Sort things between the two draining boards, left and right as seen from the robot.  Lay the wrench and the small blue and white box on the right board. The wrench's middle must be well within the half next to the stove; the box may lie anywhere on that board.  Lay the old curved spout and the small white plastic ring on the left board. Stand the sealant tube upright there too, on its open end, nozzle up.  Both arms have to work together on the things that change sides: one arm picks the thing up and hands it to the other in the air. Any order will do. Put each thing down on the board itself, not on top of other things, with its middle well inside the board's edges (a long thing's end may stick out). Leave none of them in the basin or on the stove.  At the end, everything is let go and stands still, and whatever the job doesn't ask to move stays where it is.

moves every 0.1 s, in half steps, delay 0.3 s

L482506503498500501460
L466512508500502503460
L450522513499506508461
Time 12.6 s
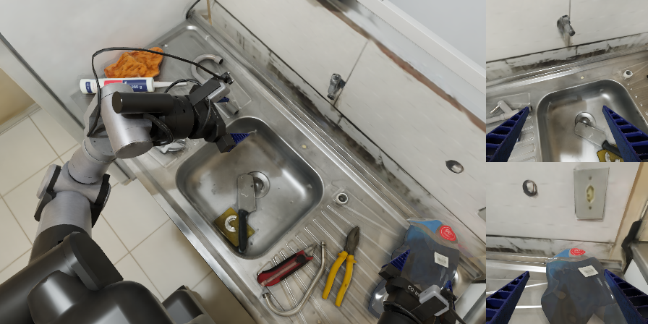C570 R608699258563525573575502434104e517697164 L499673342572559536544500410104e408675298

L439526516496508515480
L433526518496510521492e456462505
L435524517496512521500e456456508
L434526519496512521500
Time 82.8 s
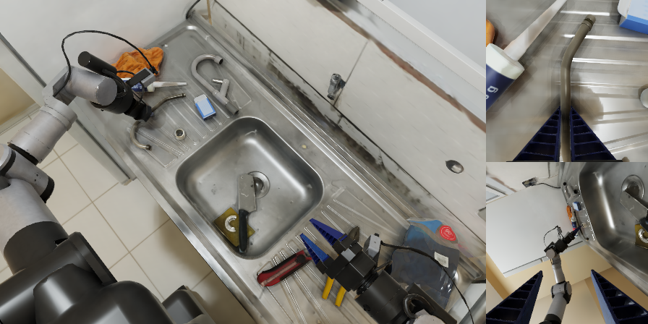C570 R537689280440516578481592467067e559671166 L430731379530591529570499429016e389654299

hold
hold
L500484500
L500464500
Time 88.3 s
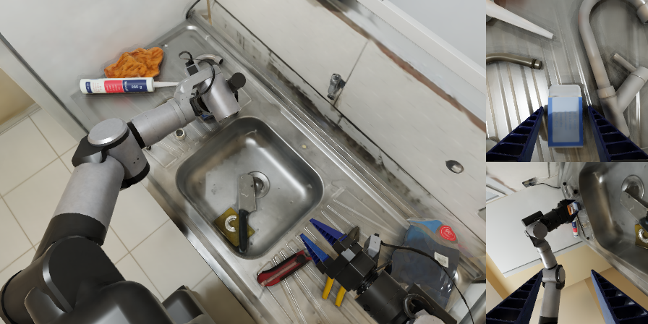C570 R537689280440516578481592467067e559671166 L471731384477587544589500546063e437658314

L500500500500500500495
L500500500500500500492
L500500500500500500492
L500482500500500500492
L500464500500500500492
L505446496500500497492
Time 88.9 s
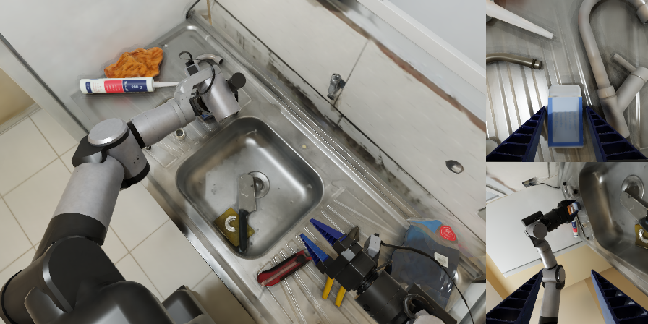C570 R537689280440516578481592467067e559671166 L471731384477587544589500546055e437658314

L510436490500502497492
L518440477498504491492
L525448466496504485492
L526456458496506478495
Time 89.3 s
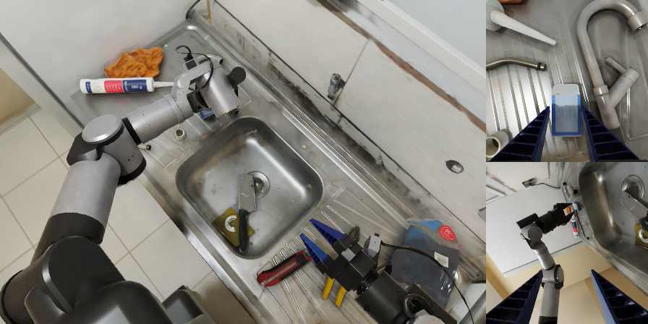C570 R537689280440516578481592467067e559671166 L471724383477587544589500546044e435656315

L529460453495508474500
L528466451494508472500
L531470449494510472500e442482496
L531474449494510472500e444482495
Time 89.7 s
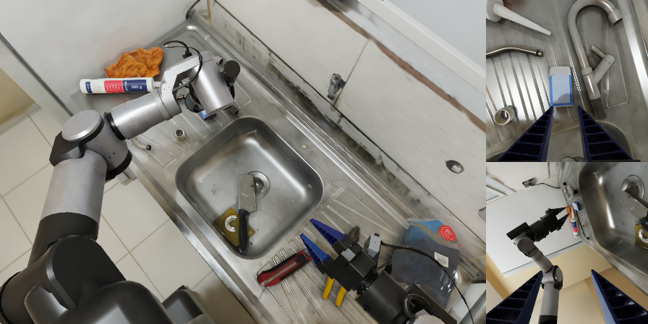C570 R537689280440516578481592467067e559671166 L476713376490590542590489543036e427653316

L531474449494510472500
L535478446494508472500
L535480446496508471500
L533482445496510471500
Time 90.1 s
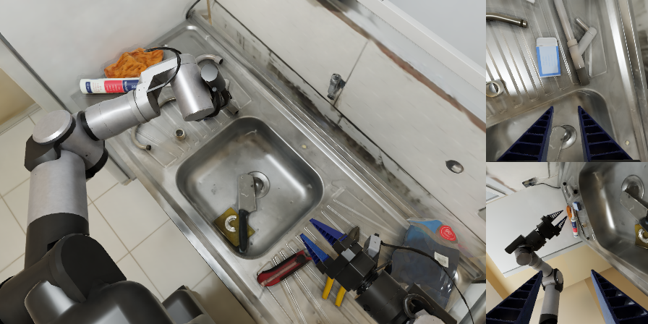C570 R537689280440516578481592467067e559671166 L483708365513592538589472538036e415651315

L531482444494508472500
L533484445494508472500
L535486444494508472500
L534488442493508470500
